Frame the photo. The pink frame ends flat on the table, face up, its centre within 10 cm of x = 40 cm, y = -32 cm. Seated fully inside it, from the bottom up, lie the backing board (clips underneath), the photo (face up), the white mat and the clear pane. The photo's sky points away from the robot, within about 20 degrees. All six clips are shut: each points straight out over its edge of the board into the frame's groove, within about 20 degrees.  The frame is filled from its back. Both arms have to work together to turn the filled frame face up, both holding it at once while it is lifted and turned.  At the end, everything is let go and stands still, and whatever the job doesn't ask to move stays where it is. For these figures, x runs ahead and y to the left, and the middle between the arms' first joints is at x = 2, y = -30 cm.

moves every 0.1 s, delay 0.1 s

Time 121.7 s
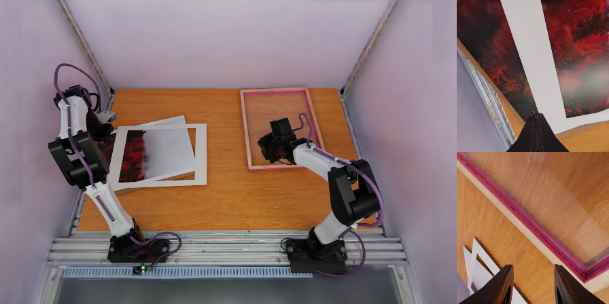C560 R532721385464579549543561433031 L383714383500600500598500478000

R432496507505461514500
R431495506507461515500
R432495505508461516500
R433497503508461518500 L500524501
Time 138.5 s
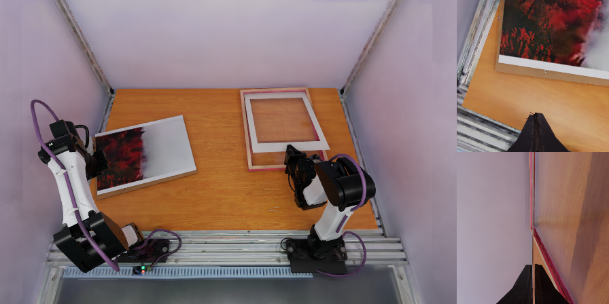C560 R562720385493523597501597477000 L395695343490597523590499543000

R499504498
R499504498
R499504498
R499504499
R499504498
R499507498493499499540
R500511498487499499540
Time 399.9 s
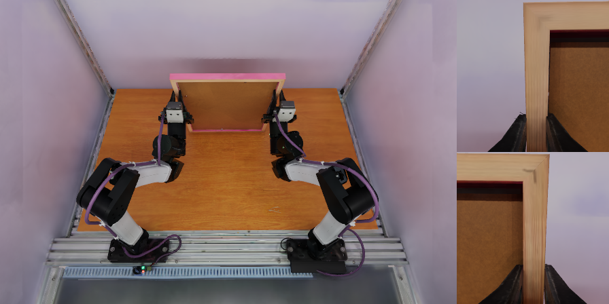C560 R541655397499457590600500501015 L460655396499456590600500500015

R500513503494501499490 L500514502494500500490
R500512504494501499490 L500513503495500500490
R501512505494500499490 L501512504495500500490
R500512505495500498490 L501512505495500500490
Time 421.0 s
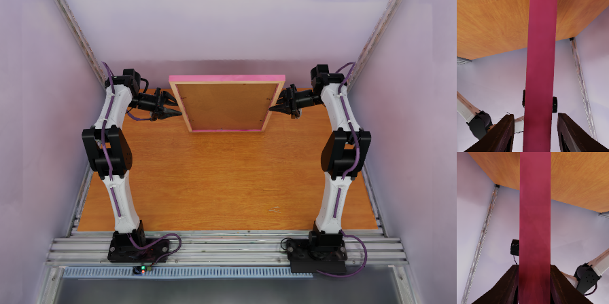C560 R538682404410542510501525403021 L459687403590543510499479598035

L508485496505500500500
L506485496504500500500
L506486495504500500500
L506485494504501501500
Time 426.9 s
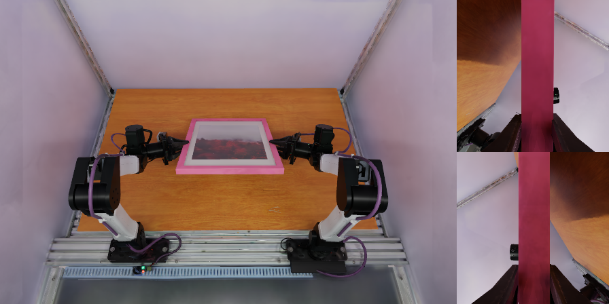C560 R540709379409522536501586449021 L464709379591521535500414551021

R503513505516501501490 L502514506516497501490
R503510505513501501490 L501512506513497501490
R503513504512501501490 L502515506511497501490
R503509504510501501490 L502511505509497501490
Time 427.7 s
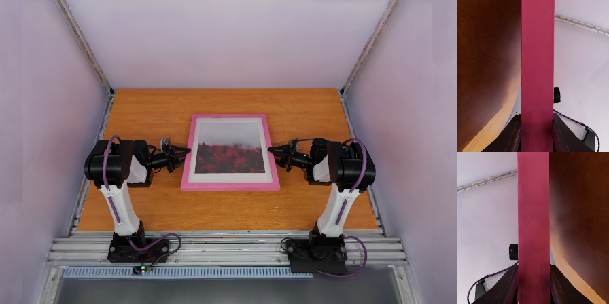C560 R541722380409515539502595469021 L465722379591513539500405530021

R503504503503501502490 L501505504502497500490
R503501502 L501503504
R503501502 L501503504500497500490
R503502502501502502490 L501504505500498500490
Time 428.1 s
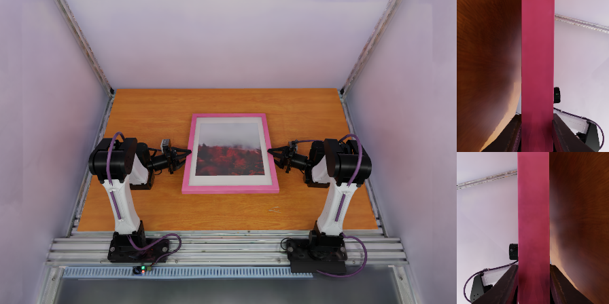C560 R541724380409513540502596473021 L465724379591511539500403526021

R503502502 L501503505
R503500502 L501502505
R503497503 L501499505498497500490
R503496503 L501498505497497500490
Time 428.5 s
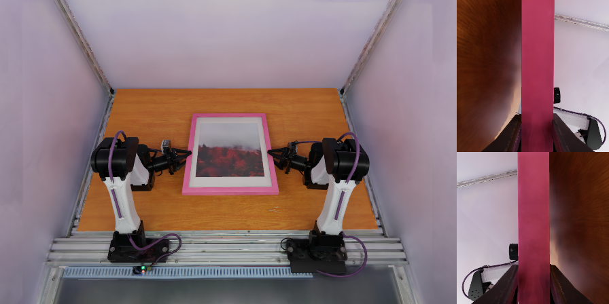C560 R541726379409512540502597475021 L465726379591510540501403524021

R503496503 L501498505497497500490
R503496503 L501499505497497500490
R503496503 L501498505497498500490
R503497503 L501498505498498500490
R502497503 L500498505498498500490
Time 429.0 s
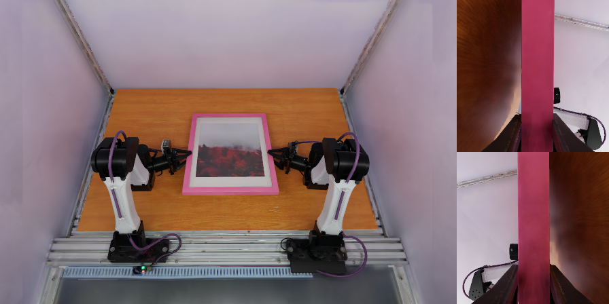C560 R541726379409511540501597475021 L465726379591510540501403524021

R502497503 L500498505498497500490
R501498502 L500498505498498500490
R501499502 L499499504
L499500503
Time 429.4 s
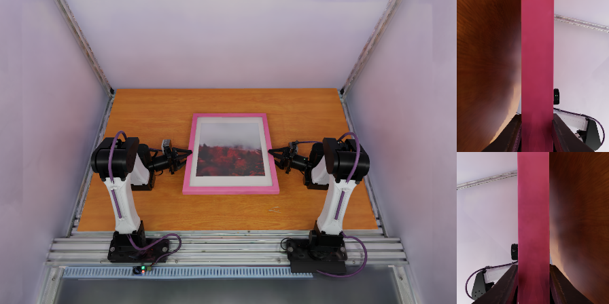C560 R541725380409510540500597474021 L465725379591510540500403525021

L499501503
L498501502
L498501502
L498501502
L498501502
L498501502
L499501502
L499501501
L499501501
L499501501
R499503500502499494540 L499503501502500505540
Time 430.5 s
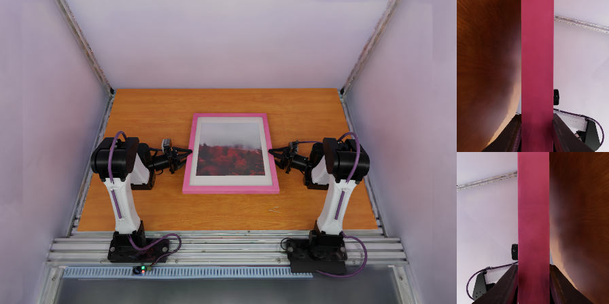C560 R541725380409510541499597474021 L465725379591511540500403525021

R498505499504497490540 L500506500504501510540
R497504499508496485535 L502504498508503514535
R495494500519493481500 L508486495519510515500
R494489503525492479500 L511483493522513516500
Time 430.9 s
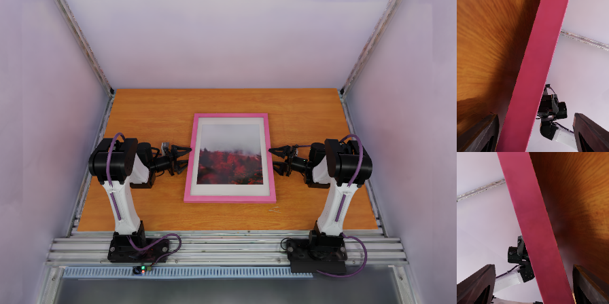C560 R542730378411521540504592461060 L463732381586525545507407537059

R493488505527490478500 L513480494524515516500
R492492505527490478500 L515480494525517515500
R492495506526489478500 L515481495525518514500
R493496506526489478500 L515483496525518514500
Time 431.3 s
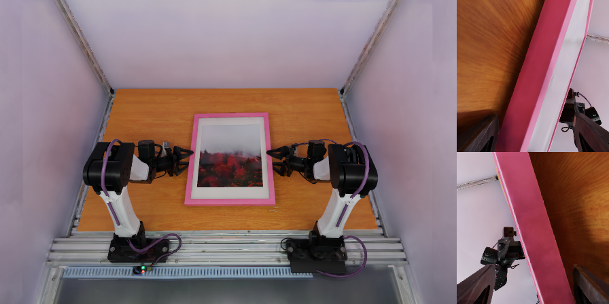C560 R541731377414534539521591466060 L464735379581540543527410534059

R493495508526489479500 L515486496524517514500
R493493510527488479500 L514489496522515514500
R493491512527488479500 L514491497520514514500
R493493512526489478500 L513493498518513514500
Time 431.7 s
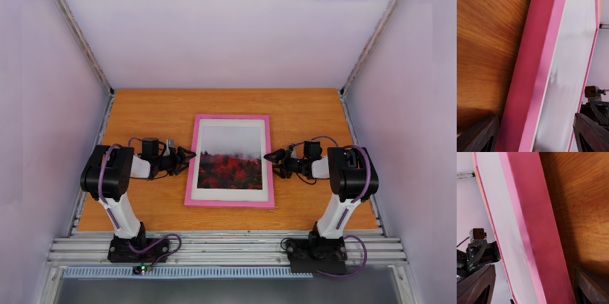C560 R540735375420547537539588472060 L465735378576550542545414523059

R493495513524489478500 L512496498516513515500
R494497513522490477500 L512498498515512515500
R495500513521490477500 L511500498514512516500
R496500513519491478500 L510501498512511514500
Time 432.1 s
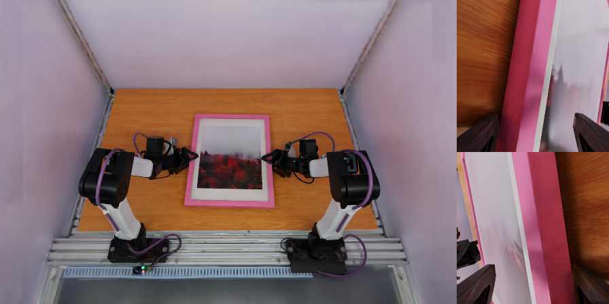C560 R539735375427557538554582480060 L466736378568559543559421515059

R497501512517491480500 L509501498510511512500
R503500512515492483500 L504500498508510508500
R507500512514492486500 L500499499507509506500
R510499512513492487500 L497499498506509504500
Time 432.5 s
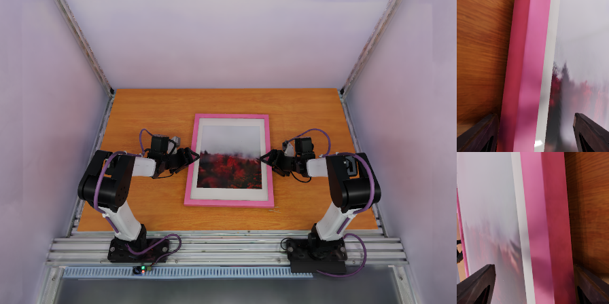C560 R539735375433563538563576486060 L466736378561566543569429510059

R509499511512493488500 L497499498506508503500
R512499511511494488500 L497499498505508502500
R514499511511494488500 L495498498505508501500
R516499511511494488500 L493498498505507501500
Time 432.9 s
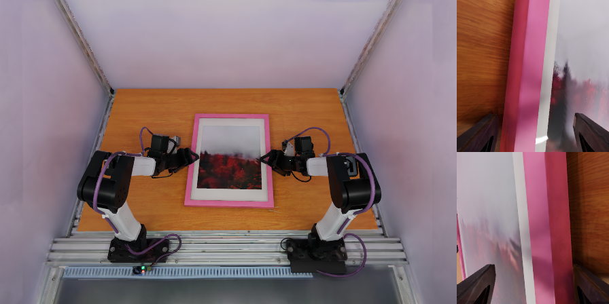C560 R539736375434566537567574488060 L465736378559568543573432508059

R517499511511494489500 L492498498504507501500
R514499511511494490500 L496498498504507500500
R510498511511494491500 L499498498504507499500
R507498510510494492500 L502497498505507498500
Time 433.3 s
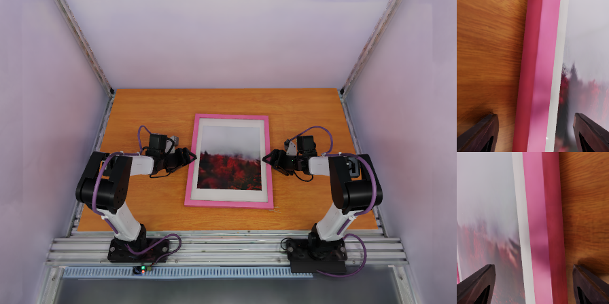C560 R542736375437568538569571488060 L462737378557571542575435508059

R506498510510494493500 L502497498505507498500
R506498510510494493500 L502497498505507497500
R506498510510494493500 L502497498505507497500
R505498510510494493500 L503497498504506497500
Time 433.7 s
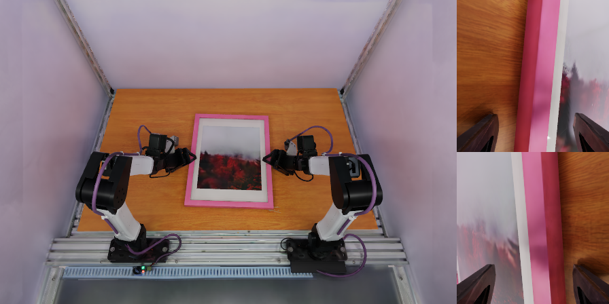C560 R543736375438568538570570489060 L462737378557571542576435507059

R504498509509494494500 L505498498503505497500
R501498507508495496500 L506498497502504497500
R498497504506495498500 L505498498502503497500
R497498503504496500500 L505498498501502497500
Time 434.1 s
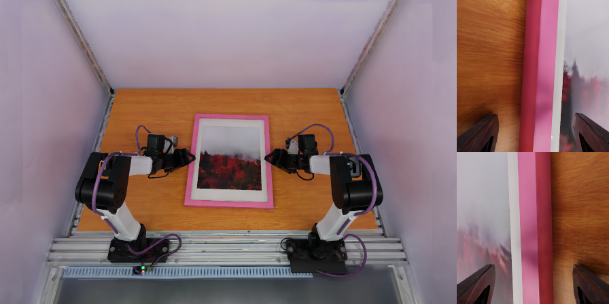C560 R545736377441570540575566494060 L461737378558570542576435503059

R496497502503497501500 L505499499
R496497502502498502500 L505499499
R496497502 L505499499
R496497502 L504499500
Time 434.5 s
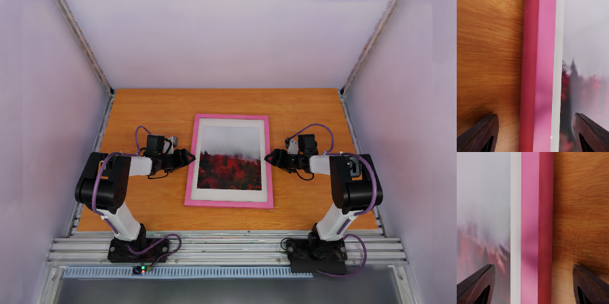C560 R545736377441570540576565497060 L461737378559569543575434502059

R497497501 L502499500
R497498500 L502499501
R497498500 L502499501
R498498499 L501499502
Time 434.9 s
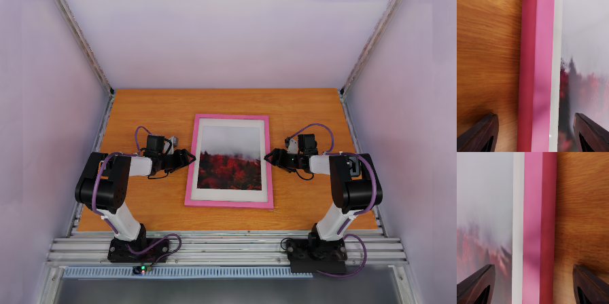C560 R544736378441569541575566498060 L462737377560568542575434502059

L501499502
L501499502
L501499502
L501499502
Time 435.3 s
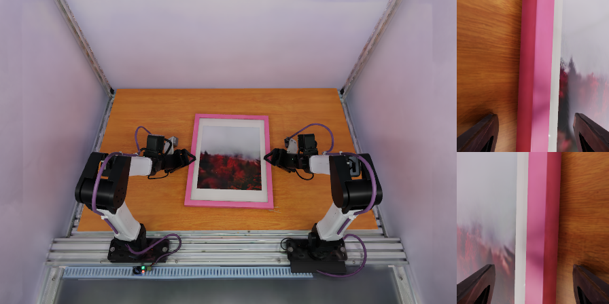C560 R544735377440569540575567499060 L462737377560568542575433502059

L501499502
L500499502
R507482500500501496500 L493481502501501504500
R514464500500501493500 L486463502501501507500
R521447500500501493500 L479446502501500508500
R528439500501500492500 L474430504504500507500
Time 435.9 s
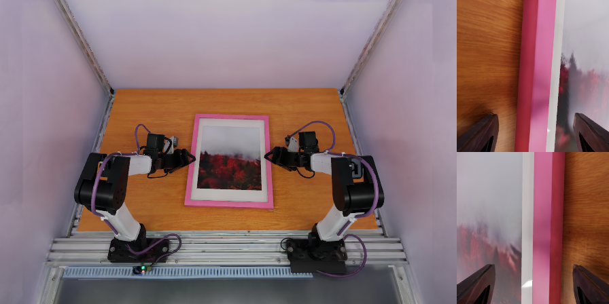C560 R545730378440569540575566498060 L462734376559571538576435504059

R530445493498500493500 L468427505505500506500
R529455486494499494500 L467433500503500505500
R519476481492498496500 L476457494500501504500
R509491481493497497500 L487475490500502502500
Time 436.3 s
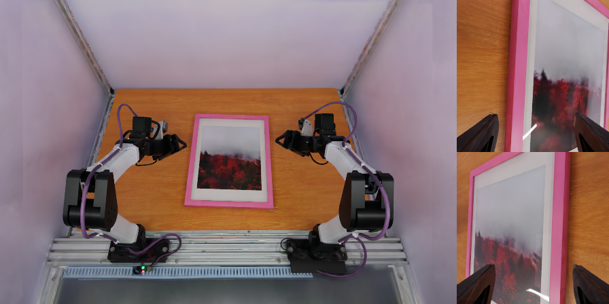C560 R554709383444569546578563499060 L454714380555572542578438503059

R501502481494496498500 L495487490501503501500
R498504485496497499500 L497488495502502501500
R499501490498497499500 L497486499505502501500
R499500492 L497484501506501500500
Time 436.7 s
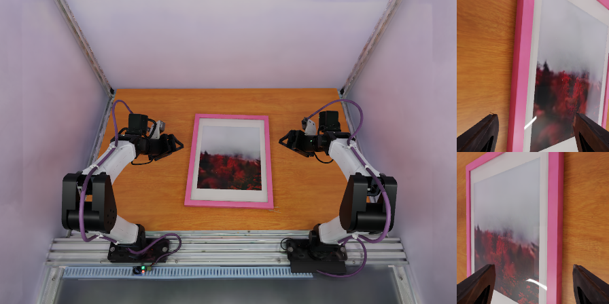C560 R555709380445572542578562497060 L452713377555574538579439506059

R499499494 L497484503506501500500
R499498496 L497486504505501500500
R499499498 L498492504503500500500
L500497503
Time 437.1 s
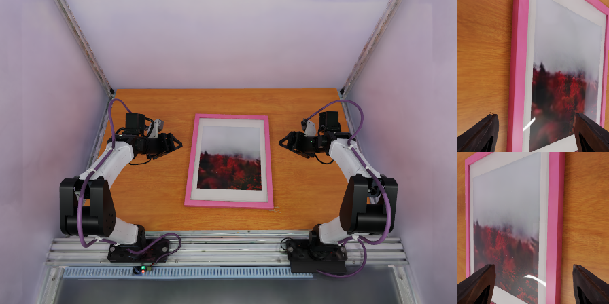C560 R555708378445573540579561498060 L452710377555573541579439502059

hold
hold
hold
hold
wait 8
